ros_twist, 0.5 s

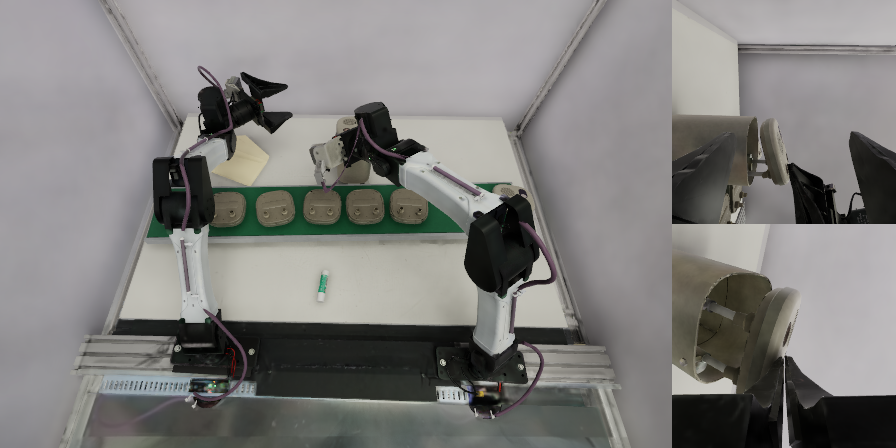R 503 5 219, 72 48 -51, 42 29 86, 0. L 616 197 211, 69 -73 -2, 3 0 100, 88. Camera -124 11 844, 50 3 -87, 5 -100 -1

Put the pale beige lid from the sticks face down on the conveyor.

right_twist: {linear: {x: -0.081, y: -0.003, z: 0.122}, angular: {x: 0.27, y: -0.31, z: -0.16}}
right_gripper: {position: 0.000}
left_twist: {linear: {x: 0.000, y: 0.000, z: 0.000}, angular: {x: 0.00, y: 0.00, z: 0.00}}
left_gripper: {position: 0.088}
